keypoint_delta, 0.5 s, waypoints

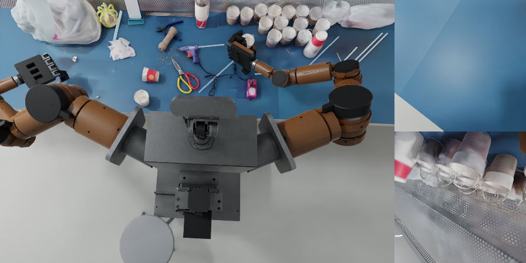R 267 1179 759, 60 21 77, 69 36 -63, 68, tips -94 -68 154, -118 -143 154, -90 -158 154, -37 -90 44, -19 -109 35. L -714 1181 529, -9 100 1, 35 2 94, 2, tips -91 81 141, -99 113 134, -43 75 97, -37 91 43, -18 109 35. Camera 1251, 0 97 22, 100 0 0

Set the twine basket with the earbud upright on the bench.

R496470497501505497495501503t499500500r500500500l500500500 L500500500498500496502501504t500500500i500500500m500500501r500500500l500500501
